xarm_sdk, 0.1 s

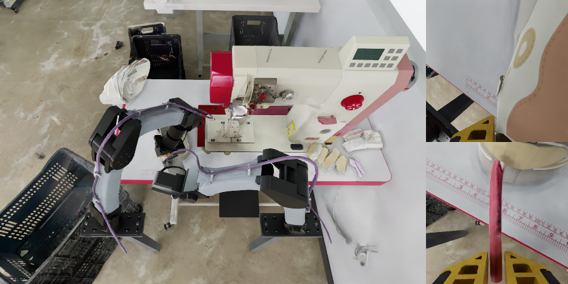R 144 86 64, 50 25 -83, 48 -88 3, 10. L 250 159 64, -14 45 -88, 35 -81 -47, 10. Camera -157 -19 862, 50 -2 -86, 0 -100 2
right.set_servo_cartesian([143.8, 85.7, 63.9, 178.2, -33.7, 29.7])
right.set_gripper_position(91)
left.set_servo_cartesian([249.8, 159.0, 64.4, -152.2, -2.4, 21.8])
left.set_gripper_position(91)

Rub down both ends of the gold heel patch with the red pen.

right.set_servo_cartesian([149.0, 102.0, 74.7, 179.6, -34.6, 29.4])
right.set_gripper_position(0)
left.set_gripper_position(0)
